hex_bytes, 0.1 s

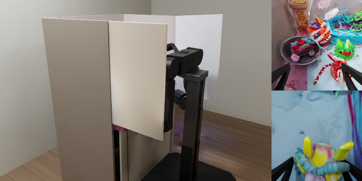R 69 776 1946, -49 83 27, 48 0 88, 86. L -179 679 1648, -74 38 55, 60 -1 80, 99. Camera 798, 0 34 94, 100 0 0

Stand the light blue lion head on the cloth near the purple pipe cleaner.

7FF80C8017F98017F600580080080080080080002C
